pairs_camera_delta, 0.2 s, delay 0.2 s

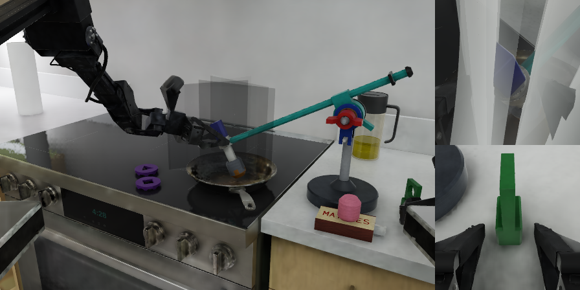R 400 132 784, -3 2 100, 100 0 3, 43. L 8 -15 925, 91 15 40, 36 24 -90, 56. Camera 397, 0 -94 -33

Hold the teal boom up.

R: position x=-1 y=+2 z=+0 rotation rx=-0.2 ry=-0.2 rz=+0.0 grip=+1 | L: position x=+3 y=+11 z=-1 rotation rx=-0.8 ry=+0.2 rz=+0.4 grip=+1
